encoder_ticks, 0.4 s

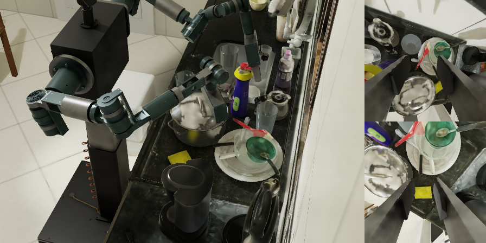R joints 16 74 2 -65 104 89 18, 578 -151 258, 11 20 -97, 55 -83 -11, 27. L joints -164 -106 128 -63 -34 105 -64, 678 77 295, 31 -21 -93, 17 -95 27, 40. Torso joints 157. Base. Head 0 52. Camera 822 -1441 1510, -20 69 -70, 96 28 0
2231,2885,2072,1303,3229,3062,2248,27,187,841,3509,1328,1666,3246,1324,40,157,0,0,2048,2048,2640

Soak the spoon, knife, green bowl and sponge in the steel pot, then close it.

2231,2885,2072,1303,3229,3062,2248,26,173,830,3519,1371,1661,3220,1310,40,157,0,0,2048,2048,2639
